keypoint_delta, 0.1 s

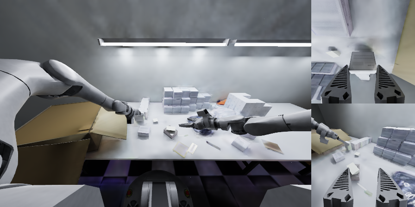R 240 503 558, -54 54 64, 77 0 64, 108. L -172 558 724, 15 70 70, -99 7 14, 107. Base. Camera 654, 0 50 86, 100 0 0

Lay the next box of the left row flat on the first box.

R500500500496500497503500503 L494484482506512485491489513 B500500500
